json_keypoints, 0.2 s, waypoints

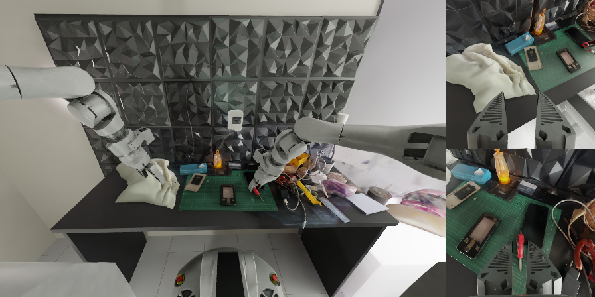R 345 -137 30, 38 19 -91, 44 -90 0, 39. L 274 312 147, 31 -15 -94, -42 -91 0, 89. Base. Camera -241 25 553, 89 -1 -46, -1 -100 0
{"right": {"points": [299.9, -159.8, 139.1, 332.4, -110.7, 30.5, 358.6, -163.6, 30.4]}, "left": {"points": [237.5, 329.2, 259.8, 251.0, 262.1, 147.1, 297.4, 361.0, 146.7]}, "base": [0.0, 0.0, 0.000]}

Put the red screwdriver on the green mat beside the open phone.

{"right": {"points": [300.1, -160.0, 137.7, 334.7, -114.9, 29.2, 357.0, -159.3, 29.2]}, "left": {"points": [237.5, 329.3, 259.8, 250.7, 261.5, 147.1, 297.7, 361.6, 146.7]}, "base": [-0.1, -0.1, 0.000]}
